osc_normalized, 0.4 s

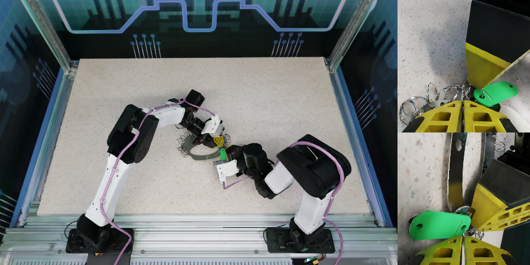R 308 -102 23, 72 48 -50, 44 24 86, 3. L 336 -76 21, -35 -78 -51, -92 40 2, 4. Camera -159 -2 953, 50 1 -86, 0 -100 -1

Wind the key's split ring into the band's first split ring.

[-0.001, 0.004, 0.004, 0.000, 0.000, 0.000, 1.00, 0.000, 0.000, 0.000, 0.002, 0.009, -0.004, 1.00]
